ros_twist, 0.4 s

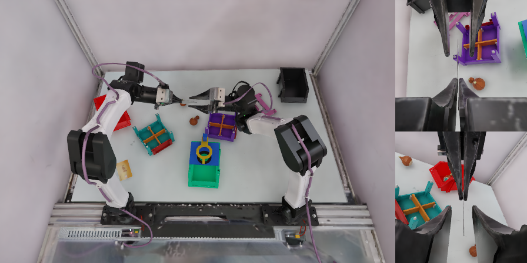R 367 57 249, 5 99 11, 89 -9 46, 26. L 377 108 244, 8 -94 -34, -88 9 -47, 0. Camera -174 13 968, 50 3 -87, 1 -100 -3

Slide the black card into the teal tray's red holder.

right_twist: {linear: {x: -0.031, y: -0.099, z: 0.020}, angular: {x: 0.00, y: 0.01, z: 0.00}}
right_gripper: {position: 0.026}
left_twist: {linear: {x: -0.005, y: 0.006, z: -0.005}, angular: {x: 0.02, y: 0.03, z: 0.04}}
left_gripper: {position: 0.000}
